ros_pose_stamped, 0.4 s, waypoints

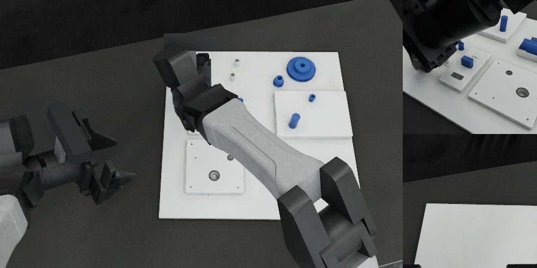R 621 -95 26, 78 -20 -59, -25 -97 0, 17. L 471 76 90, 25 -88 -41, -96 -28 1, 73. Camera 169 6 763, 42 -11 -90, -27 -96 -1
right_pose: {position: {x: 0.6213, y: -0.0950, z: 0.0263}, orientation: {x: 0.886, y: -0.112, z: 0.447, w: 0.054}}
right_gripper: {position: 0.0170}
left_pose: {position: {x: 0.4712, y: 0.0759, z: 0.0899}, orientation: {x: 0.673, y: -0.502, z: 0.432, w: 0.329}}
left_gripper: {position: 0.0732}

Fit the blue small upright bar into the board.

right_gripper: {position: 0.0000}
left_pose: {position: {x: 0.4712, y: 0.0759, z: 0.0899}, orientation: {x: 0.673, y: -0.502, z: 0.432, w: 0.330}}
